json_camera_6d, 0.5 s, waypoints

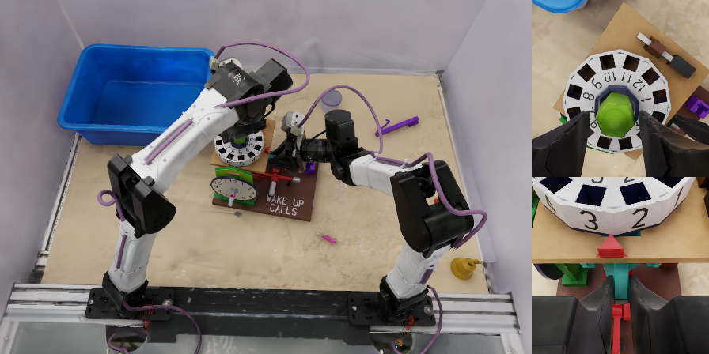R 15 -48 973, -95 -3 30, 18 -86 48, 13. L -66 -107 881, -26 -8 96, 90 -38 21, 46. Camera 963, 2 -47 -88
{"right": {"position": [0.015, -0.048, 0.973], "rotation": [-0.241, -0.508, -0.827, 0.180, -0.861, 0.477], "gripper": 0.013}, "left": {"position": [-0.066, -0.107, 0.881], "rotation": [-0.344, -0.924, -0.170, 0.902, -0.375, 0.214], "gripper": 0.046}}

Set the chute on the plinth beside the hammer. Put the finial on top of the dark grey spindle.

{"right": {"position": [0.029, -0.044, 0.971], "rotation": [-0.246, -0.504, -0.828, 0.169, -0.863, 0.476], "gripper": 0.040}, "left": {"position": [-0.065, -0.107, 0.882], "rotation": [-0.346, -0.923, -0.170, 0.902, -0.377, 0.211], "gripper": 0.017}}
